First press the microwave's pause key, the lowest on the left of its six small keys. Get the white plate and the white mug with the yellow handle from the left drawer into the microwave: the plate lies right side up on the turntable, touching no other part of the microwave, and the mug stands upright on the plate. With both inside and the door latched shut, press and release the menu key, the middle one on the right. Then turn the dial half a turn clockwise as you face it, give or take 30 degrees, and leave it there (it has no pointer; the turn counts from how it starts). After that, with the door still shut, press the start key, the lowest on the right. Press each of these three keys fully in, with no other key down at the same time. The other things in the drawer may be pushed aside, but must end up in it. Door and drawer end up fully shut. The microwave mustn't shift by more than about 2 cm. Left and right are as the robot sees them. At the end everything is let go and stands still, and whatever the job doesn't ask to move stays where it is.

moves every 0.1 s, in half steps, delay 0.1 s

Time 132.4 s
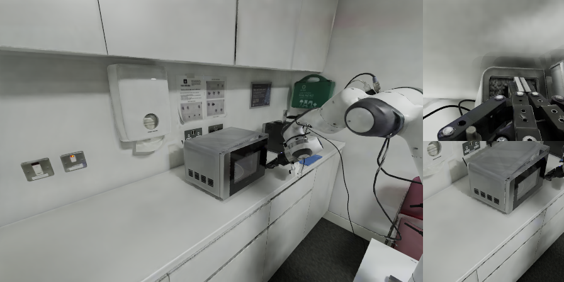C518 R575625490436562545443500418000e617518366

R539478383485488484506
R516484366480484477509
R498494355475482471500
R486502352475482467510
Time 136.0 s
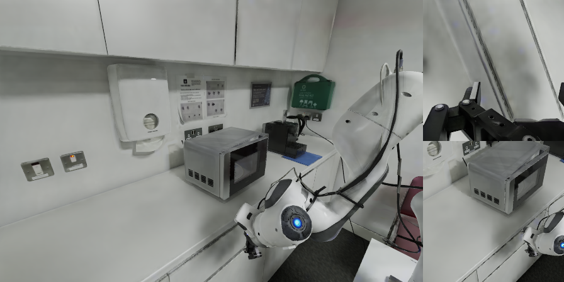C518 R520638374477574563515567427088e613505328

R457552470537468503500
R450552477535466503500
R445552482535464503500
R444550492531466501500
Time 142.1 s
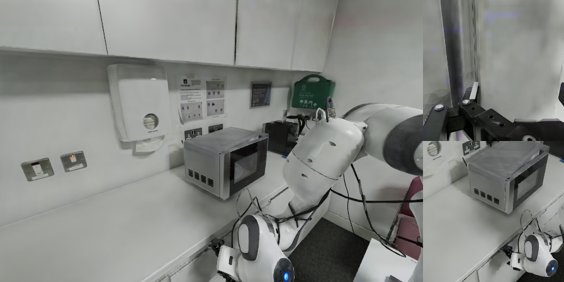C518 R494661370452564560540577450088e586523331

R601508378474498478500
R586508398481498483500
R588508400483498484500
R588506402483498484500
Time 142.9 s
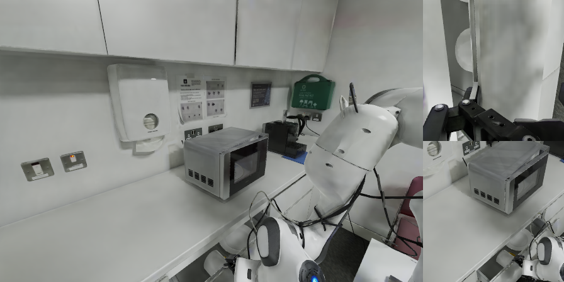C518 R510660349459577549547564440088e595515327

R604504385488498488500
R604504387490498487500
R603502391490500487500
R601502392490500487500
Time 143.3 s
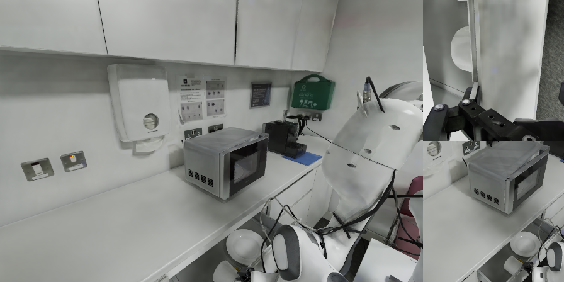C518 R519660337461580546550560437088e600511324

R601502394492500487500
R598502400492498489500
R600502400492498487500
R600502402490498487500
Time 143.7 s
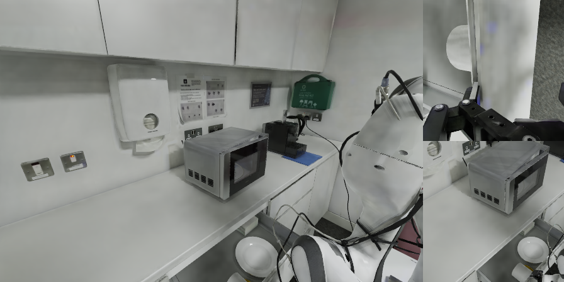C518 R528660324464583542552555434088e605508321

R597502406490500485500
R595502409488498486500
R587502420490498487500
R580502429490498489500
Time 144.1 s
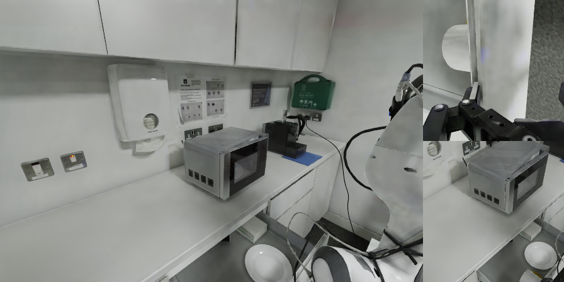C518 R537659313468586539554550432088e610506318

R565492448493500491500
R553480464495500493500
R545458475495500493500
R540436484497500494500
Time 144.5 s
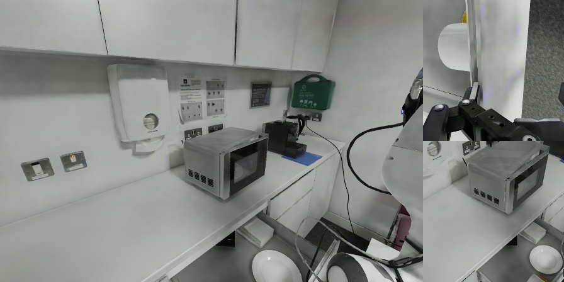C518 R542659306471589535556546431088e614505316

R538394496493500491500
R540360508488500488500
R530344540484500486500
R524342567482498489500e711480533
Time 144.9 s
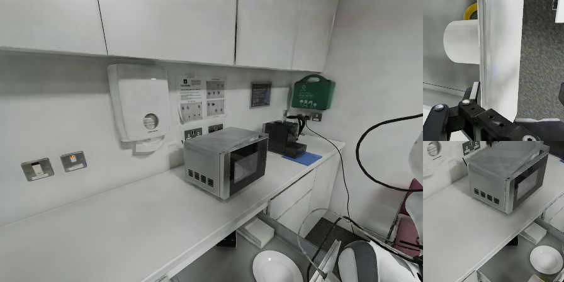C518 R542645303477593529558537427088e629501316

R517356601484498488500
R516378617486498486500
R512398620485498484500
R505412615485500480500
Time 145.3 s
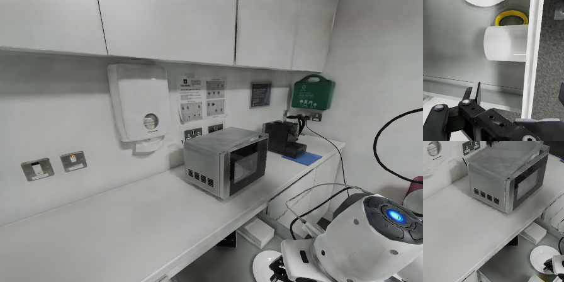C518 R538623321479595522560530426088e648499321

R496414610483500478500
R488414605481500479500
R481414602481498479500
R479414600481498479500
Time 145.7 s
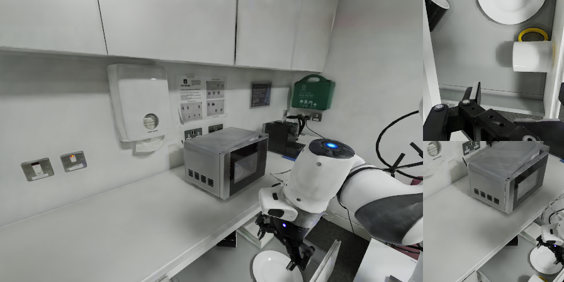C518 R535611338484597517561523424088e653500325

R474418597481498479500
R470422596481498479500
R479452560483498480500
R489480524487498484500
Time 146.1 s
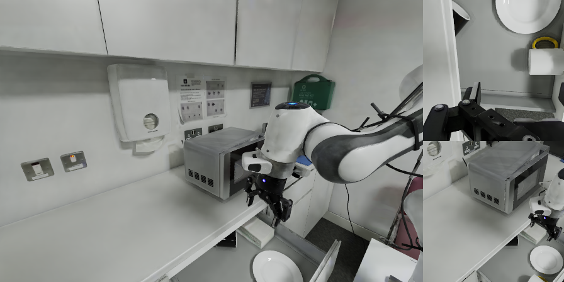C518 R530595358490599510562514423088e650500328

R499504492490498485500
R507514477492498487500
R512514474490500489500
R514510472491500491500
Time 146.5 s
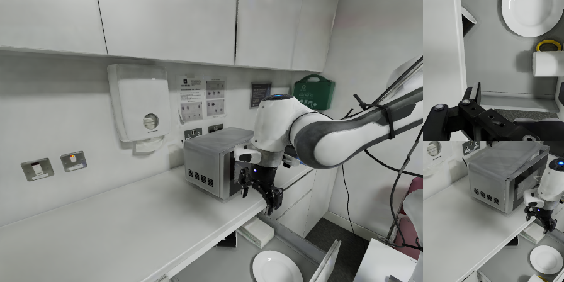C518 R528595360493599509562511423088e646499328

R511506476493500493500
R506502485
R503500491
hold
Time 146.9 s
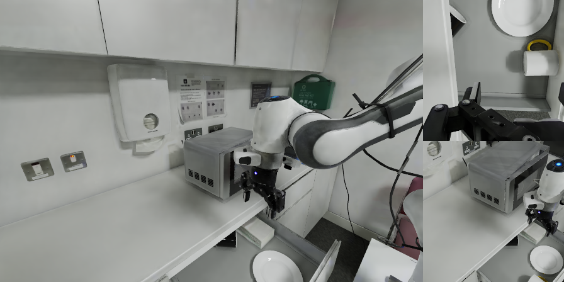C518 R530595358496600506563507422088e646499328

hold
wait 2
R506490529500500500493
R511480557502502500493
R516472582502502500495
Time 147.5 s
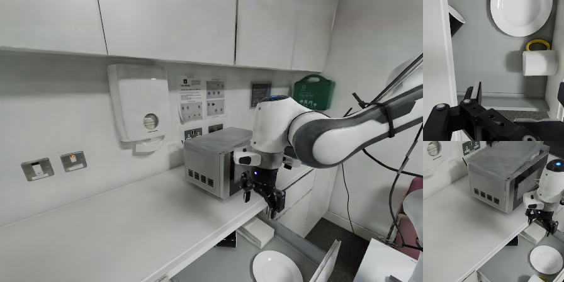C518 R530595358496600505563507422083e646499328

R521468598504502499493
R522466604504502499493
R521468600506502499495
R521468600506502499493
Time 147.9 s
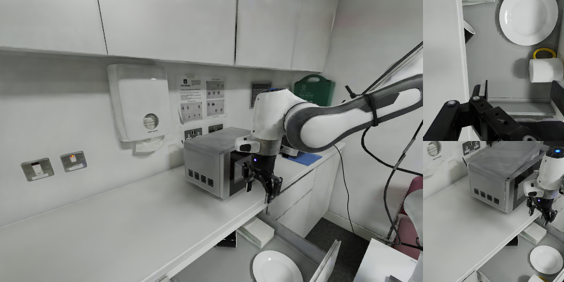C518 R532590370496600505562506422073e646499329

R521468602506502499493
R523470602508504497493
R524470604508504499493
R524470604508504499493
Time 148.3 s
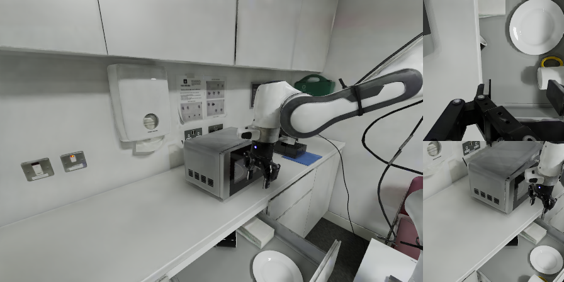C518 R535585385495600505560507420064e646500330

R524470604508502499494
R526470603508502499492
R526468605508502499492
R525470601508504499492
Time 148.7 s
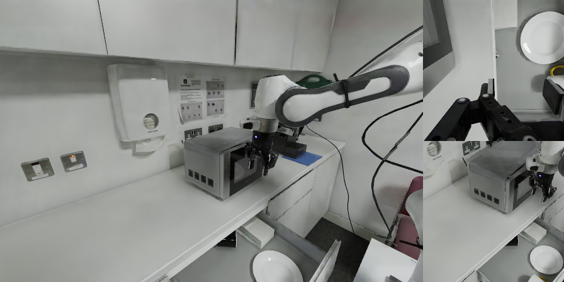C518 R538581397494600507559509420055e644500331

R525470601506504501492
R525470601506504501492
R525470599506504501494
R523470600504504501491
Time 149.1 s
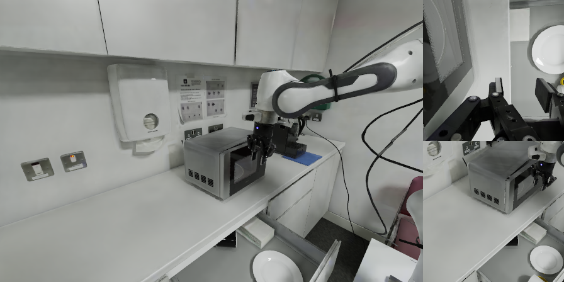C518 R542576411493599510558512419042e642500333

R523472598505504503491
R523472598505504503494
R523474600505506503492
R525472601505506503492
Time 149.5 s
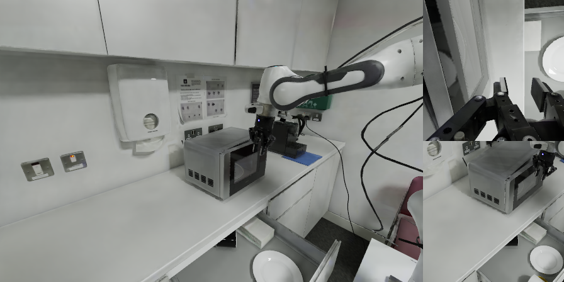C518 R546571425490599512556515419033e638500334

R525474599505506503492
R525474601504506501488
R528474603506506501490
R528476603506506501492
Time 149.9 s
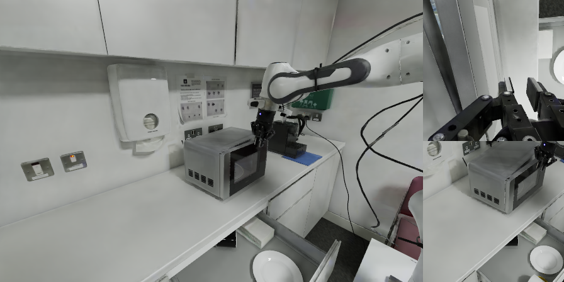C518 R549567437488598514554518418019e634501336

R528476605507506503489
R530478605507506503488
R530478605509506503489
R532482606509508503492
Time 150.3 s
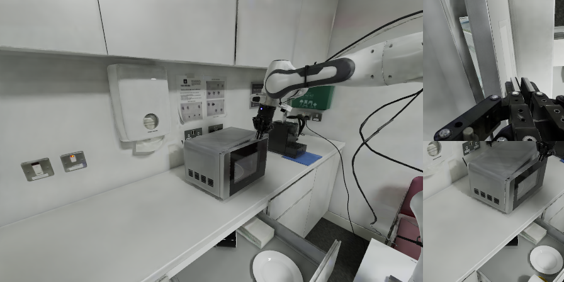C518 R552563450485598516552522417006e628502339

R535482608509508503500
R535484608509508503500
R537490612509508505500
R537496612507508509500
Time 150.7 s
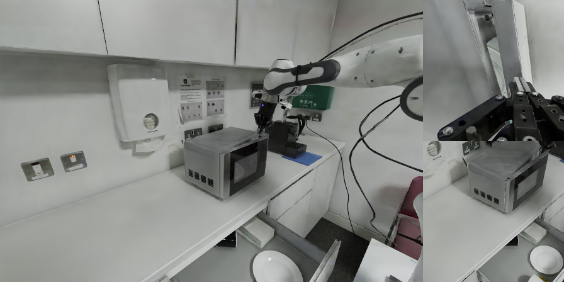C518 R556561463482596520549526417000e621505343

R537500612507508509500
R532518594507508509500
R525534575507506507500
R516532552507506503500
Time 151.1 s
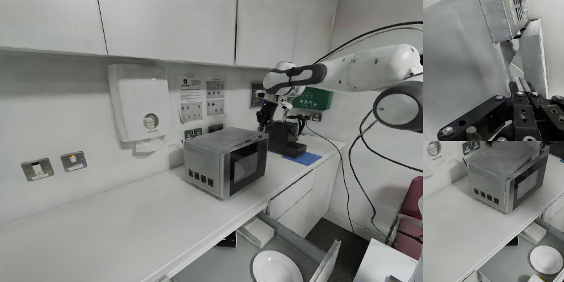C518 R560562476478595522546530416000e616509349

R510534537507504503500
R508532527507504503500
R507532521507504503500
R513528518505504503500
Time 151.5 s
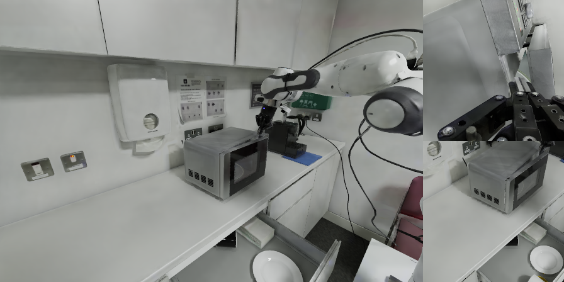C518 R560567479478595522546530416000e614510351

R515528516505504503500
R515524516505504505500
R514524514505504505500
R514524514505504505500
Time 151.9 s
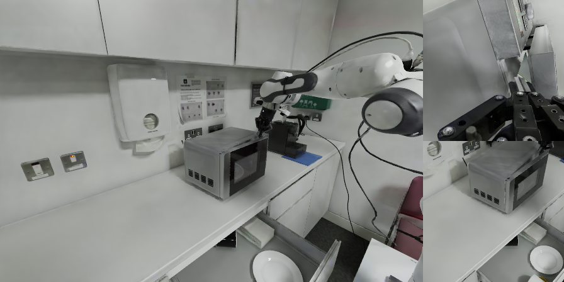C518 R560571479478595522545530416000e613511351

R514524514505504503500
R514522514505504503500
R514516514505504503500
R514512514505504505500
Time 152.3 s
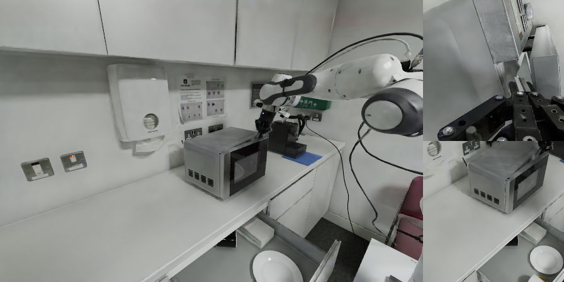C518 R560573479478595522545530416000e613511351

R514508514505504505500
R514506514505504505500
R514504514507504503500
R514504514507504503500
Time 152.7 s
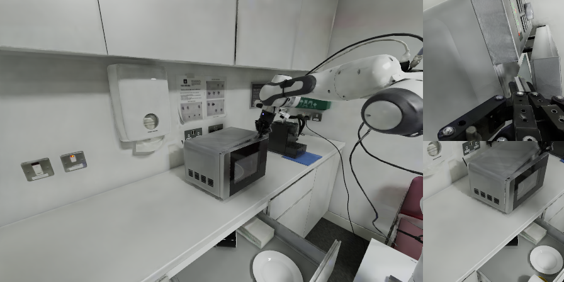C518 R560574480478595523545531416000e613511351

R513504508505502503500
R510502502
R505496495
R501492494
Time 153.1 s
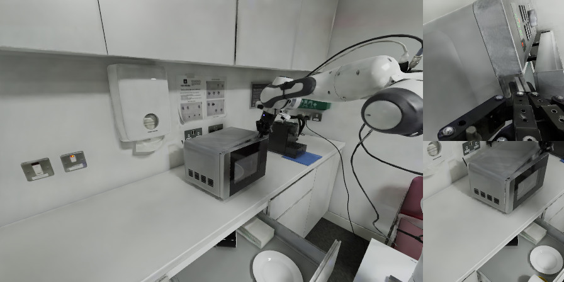C518 R562575482477594525543533416000e614511351

R499492492
R499496494
hold
hold
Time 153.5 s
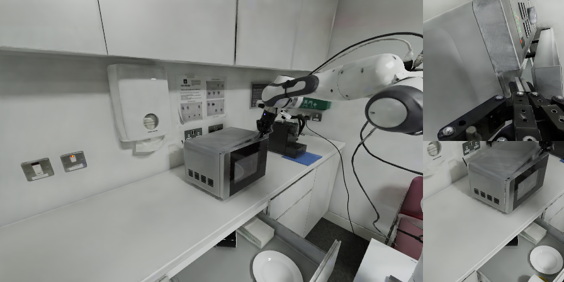C518 R562574481476594525543533416000e615510351

R502504502
R502502502
hold
hold
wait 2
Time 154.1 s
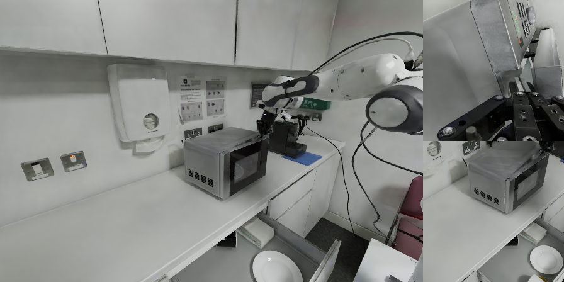C518 R562574481476594525544533416000e615510351

hold
hold
hold
R519502481498502500500
R540502460496504501500
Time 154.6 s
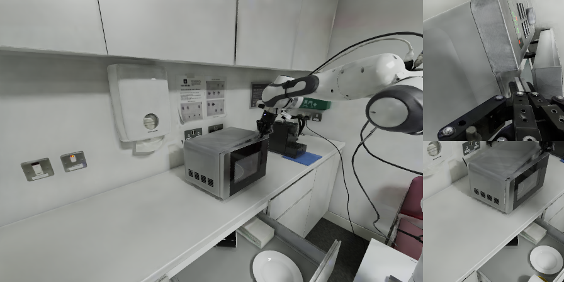C518 R562574481477594525544533417000e615510350

R545502451494504501500
R554498429492504503500
R556496417491504505500
R557496408491504507500
